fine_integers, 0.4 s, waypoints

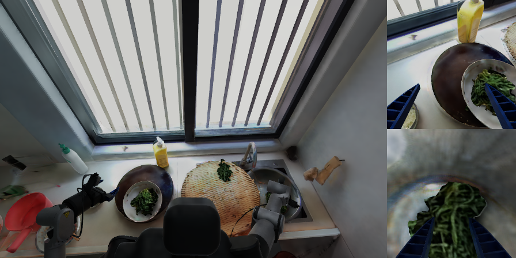R 387 -624 124, 7 -36 -93, -83 49 -26, 52. L 341 412 468, 76 -31 -58, -38 -92 0, 102. Camera -91 -27 1367, 69 -1 -73, 0 -100 1
38656,-62384,12445,14234,-26159,5437,5154,34079,41230,46786,25924,-5156,13422,10220

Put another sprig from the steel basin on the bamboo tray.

38708,-62456,12213,14234,-26170,5434,5184,34079,41230,46786,25924,-5156,13422,10220
